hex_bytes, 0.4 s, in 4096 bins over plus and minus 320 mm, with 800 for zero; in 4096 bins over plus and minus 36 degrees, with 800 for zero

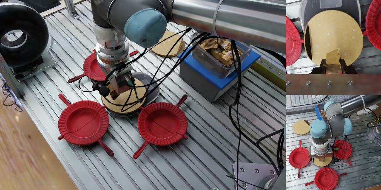R -73 634 488, 0 100 0, 51 0 -86, 27. Camera 729, 2 81 59, 100 -2 0

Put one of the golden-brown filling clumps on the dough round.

7FE7FD862800800800FFF
